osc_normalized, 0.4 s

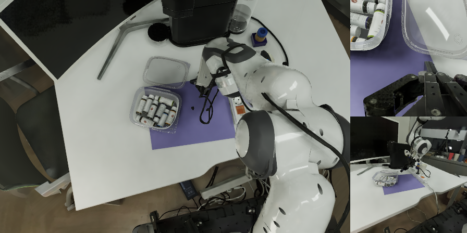R 626 -20 58, 27 53 -80, 91 -41 3, 0. Camera 182 156 1163, 28 -6 -96, -22 -97 0

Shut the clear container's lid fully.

[0.014, 0.008, -0.074, 0.040, -0.017, -0.002, 1.00]
